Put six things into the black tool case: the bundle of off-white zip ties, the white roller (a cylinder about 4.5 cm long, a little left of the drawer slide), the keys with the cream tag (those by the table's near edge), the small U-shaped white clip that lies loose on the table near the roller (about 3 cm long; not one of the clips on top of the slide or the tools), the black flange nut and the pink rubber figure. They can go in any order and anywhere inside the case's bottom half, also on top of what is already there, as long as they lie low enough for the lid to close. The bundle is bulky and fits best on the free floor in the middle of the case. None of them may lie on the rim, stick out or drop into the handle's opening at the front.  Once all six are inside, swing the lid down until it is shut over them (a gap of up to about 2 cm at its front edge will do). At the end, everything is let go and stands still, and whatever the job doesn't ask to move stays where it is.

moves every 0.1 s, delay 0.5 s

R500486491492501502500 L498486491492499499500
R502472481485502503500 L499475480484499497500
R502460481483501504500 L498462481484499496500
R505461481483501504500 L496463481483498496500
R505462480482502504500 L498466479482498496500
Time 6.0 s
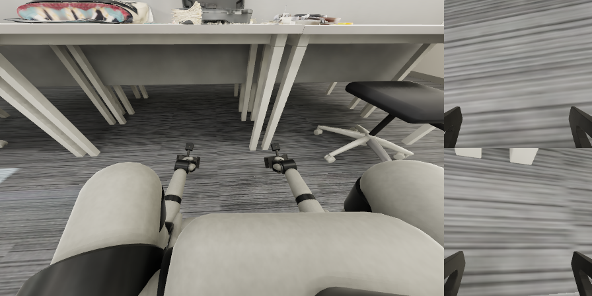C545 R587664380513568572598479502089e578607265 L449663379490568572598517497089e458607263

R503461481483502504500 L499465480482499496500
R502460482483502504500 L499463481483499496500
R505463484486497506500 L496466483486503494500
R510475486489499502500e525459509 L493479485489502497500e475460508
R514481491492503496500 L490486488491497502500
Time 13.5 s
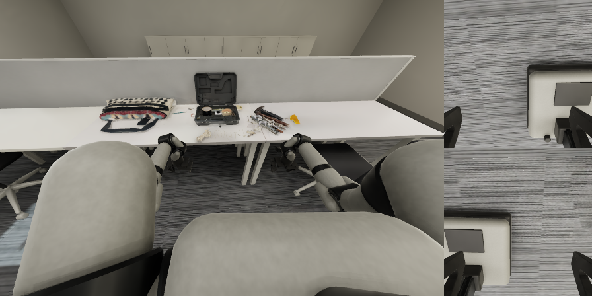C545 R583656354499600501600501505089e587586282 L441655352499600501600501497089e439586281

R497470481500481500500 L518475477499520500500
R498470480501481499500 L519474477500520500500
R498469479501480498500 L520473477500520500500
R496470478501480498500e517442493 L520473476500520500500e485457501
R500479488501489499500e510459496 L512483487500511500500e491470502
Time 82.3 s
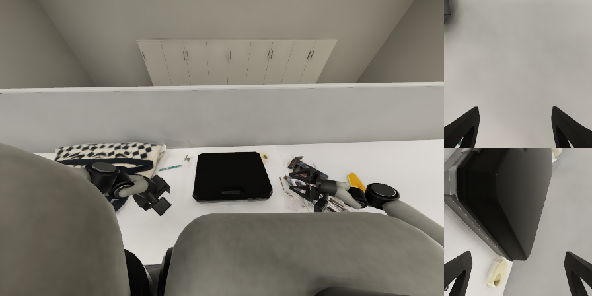C545 R574623314417537541470407523077e617578221 L441633299513599511436516425060e419515241

hold
hold
hold
hold
hold
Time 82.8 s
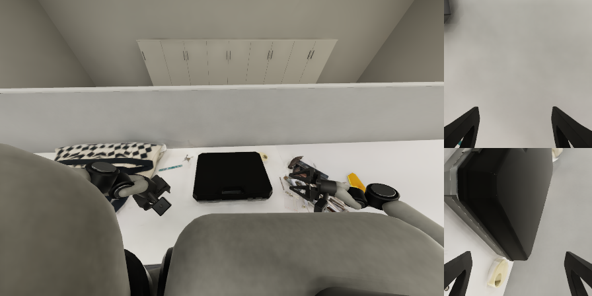C545 R574623314417537541470407523077e617578221 L441633299513599511436516425060e419515241

hold
hold
hold
hold
hold
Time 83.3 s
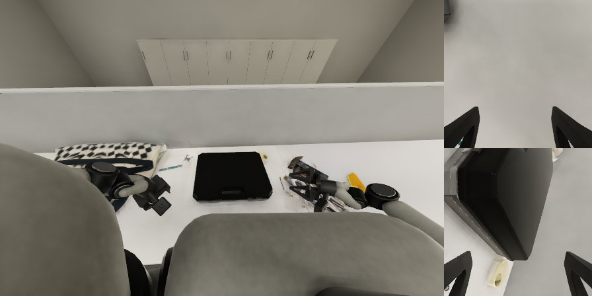C545 R574623314417537541470407523077e617578221 L441633299513599511436516425060e419515241

done
